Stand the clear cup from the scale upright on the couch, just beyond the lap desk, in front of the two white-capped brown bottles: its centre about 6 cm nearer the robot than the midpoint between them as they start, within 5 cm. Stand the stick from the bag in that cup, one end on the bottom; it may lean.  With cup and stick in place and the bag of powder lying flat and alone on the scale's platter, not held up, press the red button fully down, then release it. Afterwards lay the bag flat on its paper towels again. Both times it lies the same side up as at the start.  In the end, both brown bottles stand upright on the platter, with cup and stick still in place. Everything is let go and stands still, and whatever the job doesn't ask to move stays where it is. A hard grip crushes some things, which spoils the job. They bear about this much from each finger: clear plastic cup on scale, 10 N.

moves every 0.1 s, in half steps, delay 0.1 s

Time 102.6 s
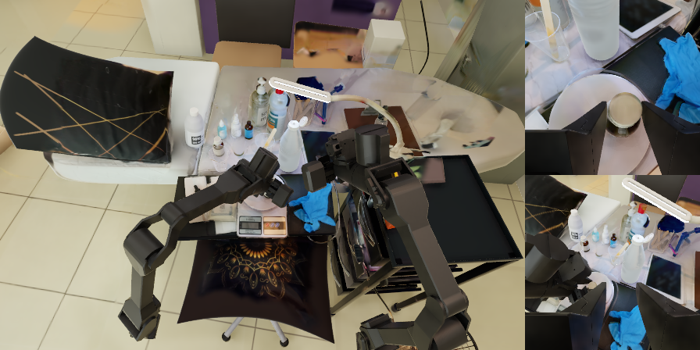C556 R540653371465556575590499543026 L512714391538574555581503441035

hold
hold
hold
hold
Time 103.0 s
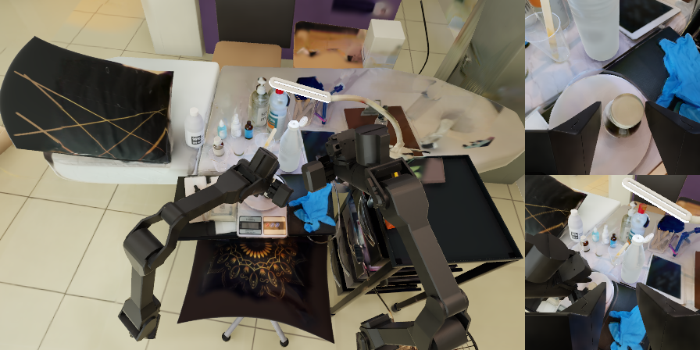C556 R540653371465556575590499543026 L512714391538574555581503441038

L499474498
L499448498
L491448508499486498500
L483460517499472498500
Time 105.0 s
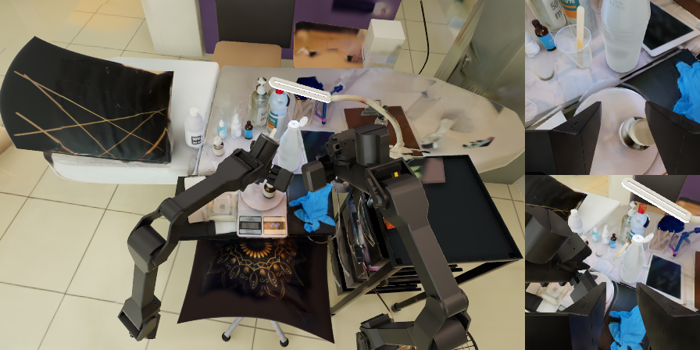C556 R540653371465556575590499543026 L509705397529574560589502454038

L391536654497450497500
L369546656496446498500
L356548643499448498500
L359546615499454498500
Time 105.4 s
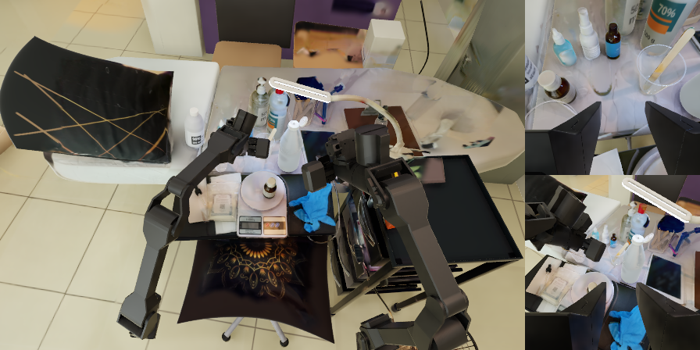C556 R540653371465556575590499543026 L489712427509575565599501486038

L381542585499462498500
L424526549499476498500
L471512518499490498500
L497504503
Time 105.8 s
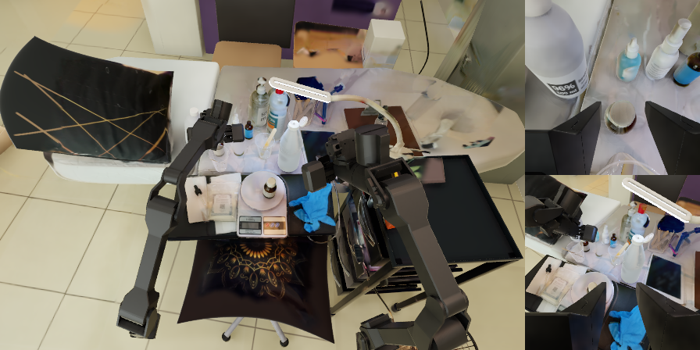C556 R540653371465556575590499543026 L464721444491576565599500513038

hold
hold
hold
hold
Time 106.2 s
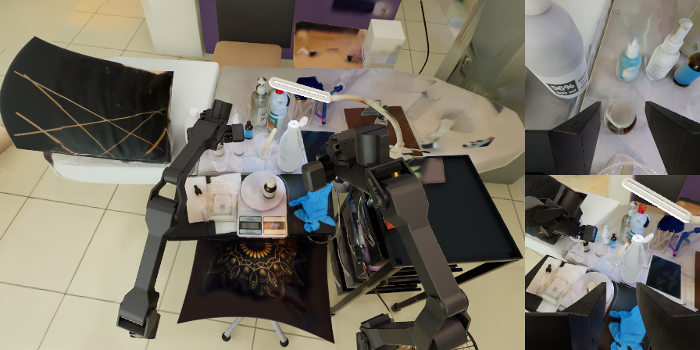C556 R540653371465556575590499543026 L464722444491576565599500513038

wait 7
L498502501
L501508502
L501510502
L500508503
L498510501
L501510502
L500508503
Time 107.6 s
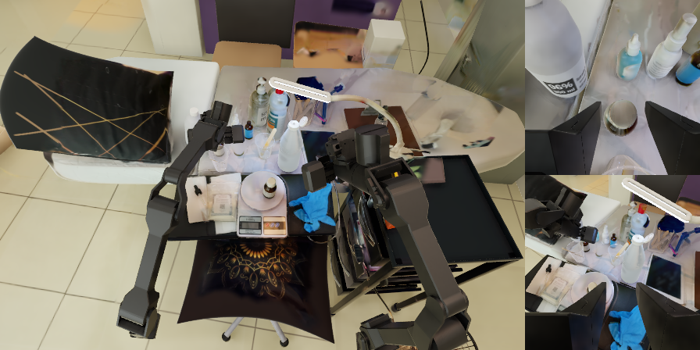C556 R540653371465556575590499543026 L464723445491576564599500513038

L497508503497500500500
L500508503
L500508503
L501508502
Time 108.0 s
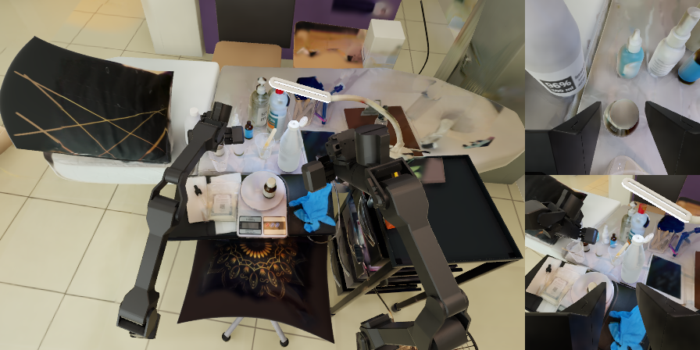C556 R540653371465556575590499543026 L464725445491577563599500513038

L501510502
L500510500
L498508501
L497510503
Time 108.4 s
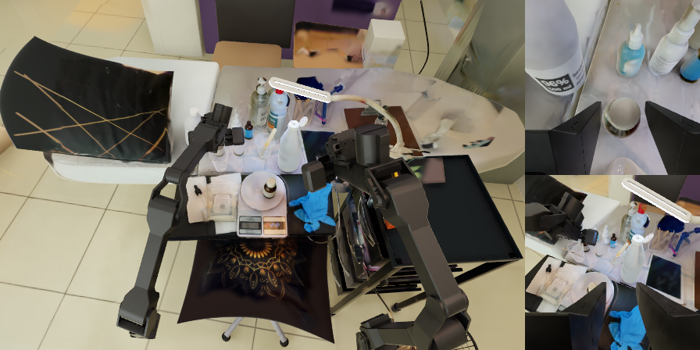C556 R540653371465556575590499543026 L464727445491577563599500513038

L500504503
hold
hold
hold
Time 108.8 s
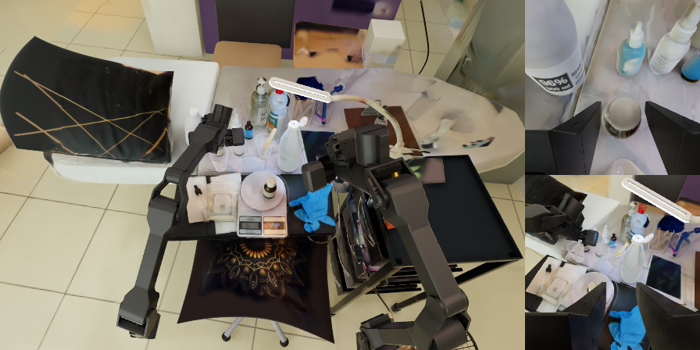C556 R540653371465556575590499543026 L464728445491577563599500513038

hold
L499500498497500500480
L500500500499500498480
L498500501500500500491
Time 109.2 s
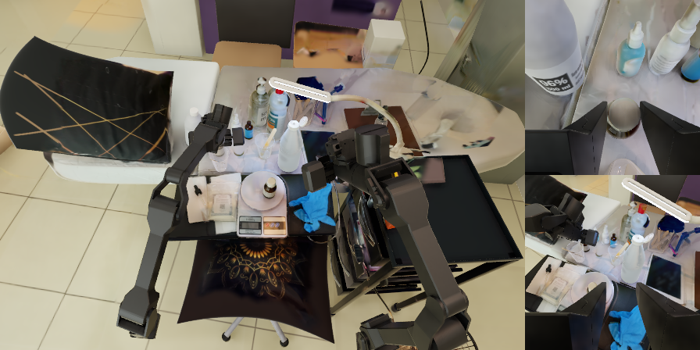C556 R540653371465556575590499543026 L464728445492577563599500513026

L502500499500500500494
L499502498498500501494
L499502498498500501494
L500468500506500501504
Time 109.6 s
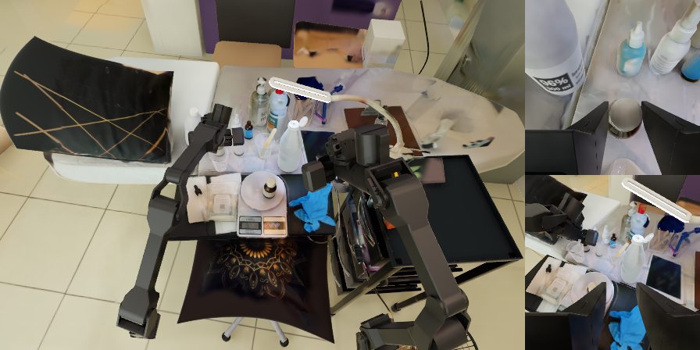C556 R540653371465556575590499543026 L464728445492577563599500513025

L499436498513500500500
L505414491513508503500
L512410483510516502500
L515414477510520502500
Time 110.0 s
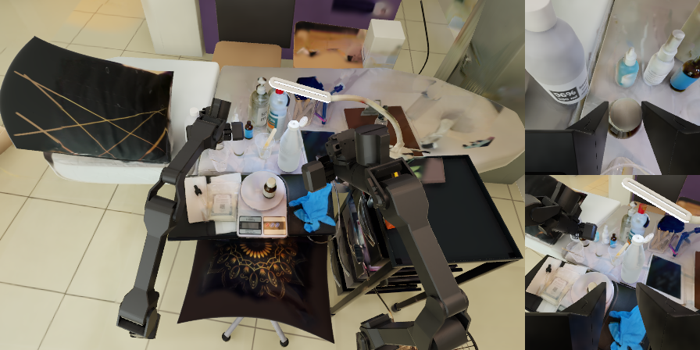C556 R540653371465556575590499543026 L464716445493573568599500510025

L517414476508522501500
L515414477510520502500
L516412479510520502500
L508446488506512501500
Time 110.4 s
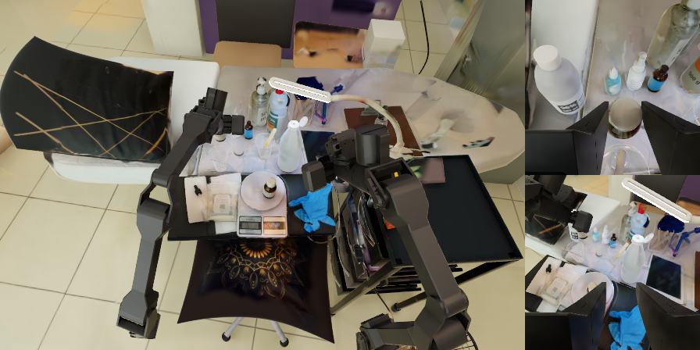C556 R540653371465556575590499543026 L468700441502570572600501496025

L502480496
hold
hold
hold
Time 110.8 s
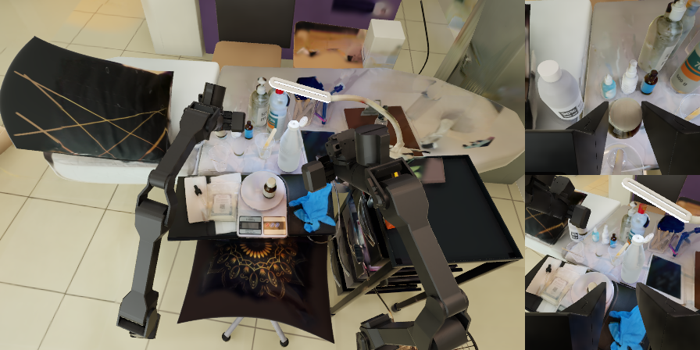C556 R540653371465556575590499543026 L469696440505569572600501492025

hold
hold
hold
L500496500
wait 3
L506502495
L525504483498508501500
L549514465497516503500
L569522446496522501500
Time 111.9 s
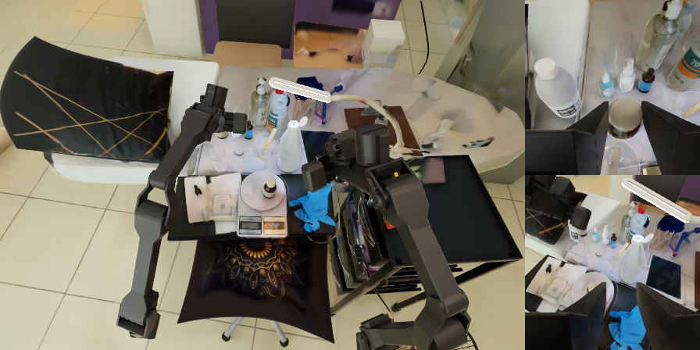C556 R540653371465556575590499543026 L471696437507569572599501489025

L578530428496526501500
L583536415494528502500
L578538406495530504500
L571540401495530504500
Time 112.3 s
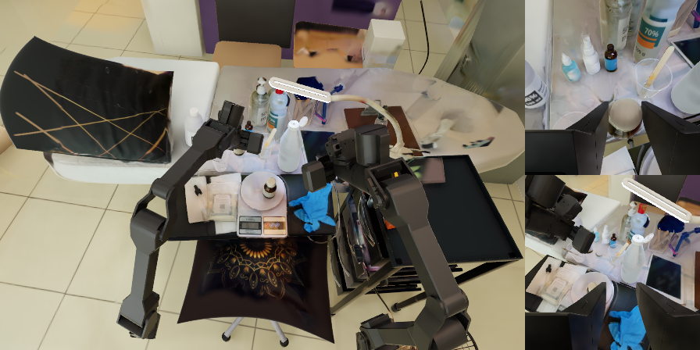C556 R540653371465556575590499543026 L485700425517571568597501474025

L560542402495528504500
L544538412495524504500
L531530431497518503500
L519518456498512501500
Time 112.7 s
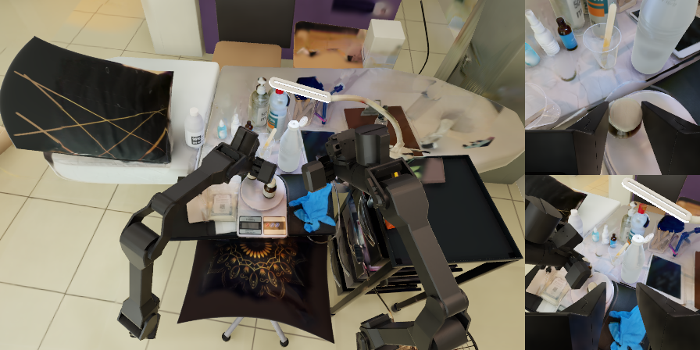C556 R540653371465556575590499543026 L498708404529574561589502455025

L507506484
L502502496
hold
hold
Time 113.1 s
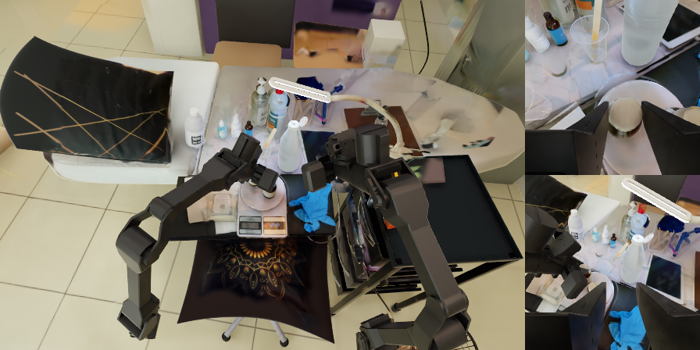C556 R540653371465556575590499543026 L499709400531574560587503452025

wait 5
L500504500
L501508502
L500510503
L501512502
L500510500
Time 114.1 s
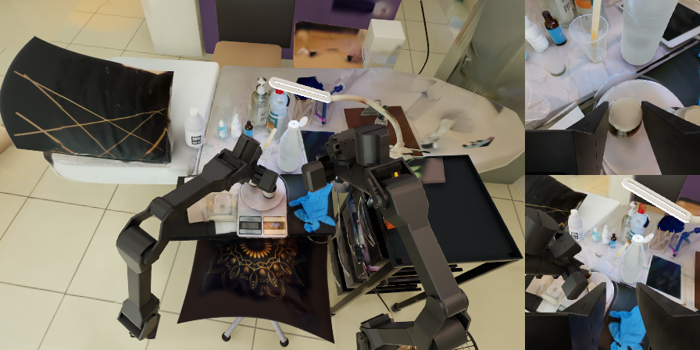C556 R540653371465556575590499543026 L499710400531574560587503452025

L498510501
L498508501
L500510500
L500512500
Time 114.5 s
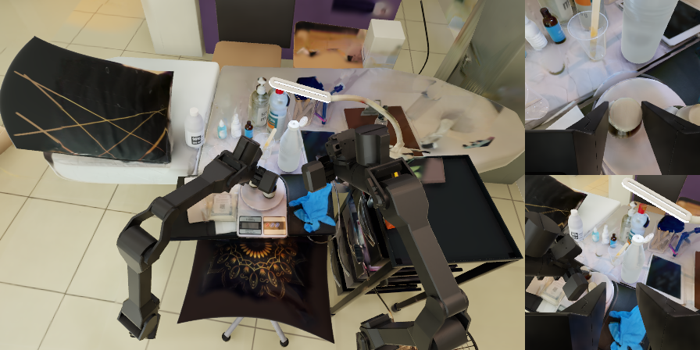C556 R540653371465556575590499543026 L499712400531574560587503452025

L498506501
L498508501
L498510501
L500508500
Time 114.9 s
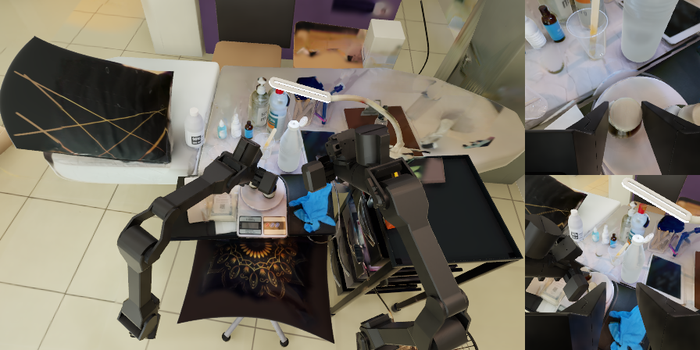C556 R540653371465556575590499543026 L499713400531574560587503452025

L500500500
L500500500
hold
hold
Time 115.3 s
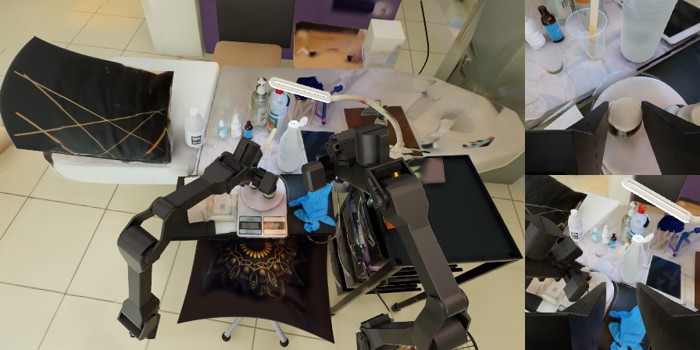C556 R540653371465556575590499543026 L500713400531574560587503451025

hold
L498502501502500499515
L498502501502500499515
L500502500500500500510
hold
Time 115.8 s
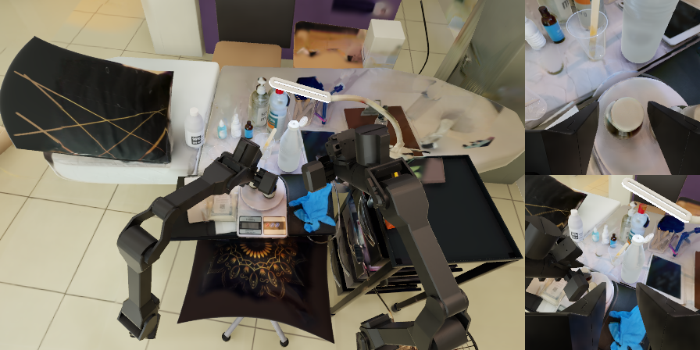C556 R540653371465556575590499543026 L499713401531573560587502452040

hold
hold
hold
L499474498
